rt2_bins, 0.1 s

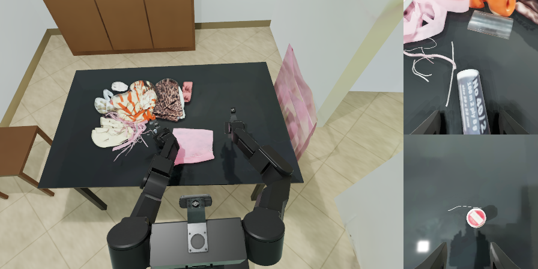R 647 -226 90, 57 0 -82, -1 -100 0, 36. L 677 203 13, 64 42 -64, 55 -84 0, 48. Camera -121 -8 1211, 55 -3 -84, -7 -100 0

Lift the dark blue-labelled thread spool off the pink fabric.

0 128 128 128 128 128 128 159 129 128 128 128 128 128 131
